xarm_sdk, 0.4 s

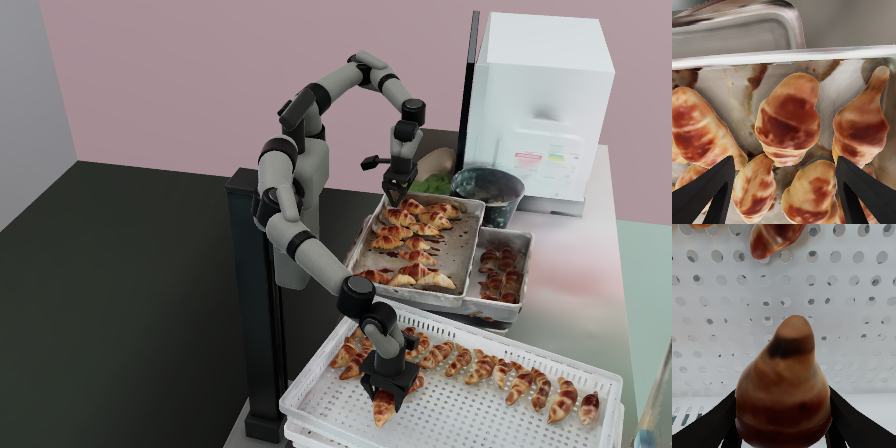R 417 -599 278, 0 -10 -99, 98 -20 3, 45. L 304 74 326, 0 0 -100, 14 99 0, 63. Base. Camera 566 -1492 1318, -22 79 -56, 96 27 0
right.set_servo_cartesian([417.4, -598.7, 277.8, 178.5, 5.8, 78.3])
right.set_gripper_position(427)
left.set_servo_cartesian([303.7, 73.7, 326.2, -179.9, -0.1, 171.9])
left.set_gripper_position(596)
base.move(0.0, 0.0, 0.0)

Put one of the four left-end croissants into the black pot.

right.set_servo_cartesian([418.9, -599.4, 272.2, 178.1, 5.7, 78.0])
right.set_gripper_position(407)
left.set_servo_cartesian([307.1, 74.7, 317.9, -180.0, 0.4, 171.0])
left.set_gripper_position(608)
